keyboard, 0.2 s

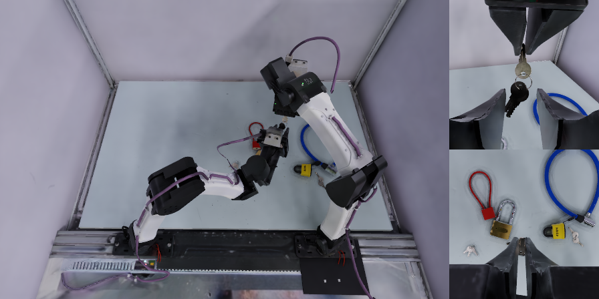R 195 683 547, 26 74 62, 95 -9 -30, 6. L 179 726 505, 36 -25 90, 90 -16 -40, 32. Camera 966, 0 86 51, 100 0 0

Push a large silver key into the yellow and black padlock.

R> x6 L> d1 r3 w6 x1
